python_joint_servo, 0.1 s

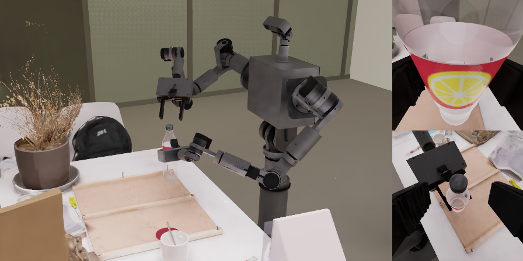R joints 161 -93 -83 -92 36 115 -9, 424 -30 343, 34 57 -75, 86 -50 0, 71. L joints 45 95 -79 -73 -77 62 57, 440 -4 198, 0 -95 -31, -100 0 0, 59. Camera 942 1673 928, -32 -88 -34, -94 35 0
right.servo_j([2.806, -1.623, -1.444, -1.611, 0.621, 2.013, -0.165])
right.gripper.move(0.071)
left.servo_j([0.783, 1.657, -1.380, -1.272, -1.337, 1.082, 0.991])
left.gripper.move(0.059)

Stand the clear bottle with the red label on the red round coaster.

right.servo_j([2.820, -1.614, -1.423, -1.638, 0.635, 2.055, -0.151])
right.gripper.move(0.072)
left.gripper.move(0.050)
